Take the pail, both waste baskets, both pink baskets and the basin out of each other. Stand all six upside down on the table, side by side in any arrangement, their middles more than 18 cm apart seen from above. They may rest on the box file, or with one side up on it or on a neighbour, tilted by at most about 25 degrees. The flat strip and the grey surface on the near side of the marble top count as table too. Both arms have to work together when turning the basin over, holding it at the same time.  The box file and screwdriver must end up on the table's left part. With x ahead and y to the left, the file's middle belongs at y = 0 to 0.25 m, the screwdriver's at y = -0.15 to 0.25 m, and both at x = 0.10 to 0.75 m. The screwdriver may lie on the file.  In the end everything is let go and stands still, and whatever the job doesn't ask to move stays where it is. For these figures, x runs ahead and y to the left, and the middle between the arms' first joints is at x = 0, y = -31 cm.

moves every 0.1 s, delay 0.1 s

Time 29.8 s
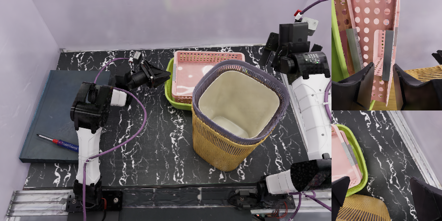C558 R589655393540558571589496454092 L496703424586502551511402486030

L518500505
L512504504
L507506503497499501500
L505507502496499501500
L505507501496499501500
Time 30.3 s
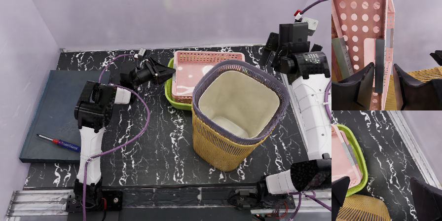C558 R589655393540558571589496454092 L500701426587499549509402483030

L505508501496499501500
L505509500496499501500
L505508500497499501500
L504506500
L502502500
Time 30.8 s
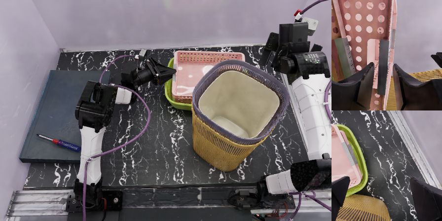C558 R589655393540558571589496454092 L501703426587501550510402485030

L502500499
L501499499
L501499499
L501499498
L501499498
L501499499
L501499499
hold
L501499499500500500471
L500499500500500500471
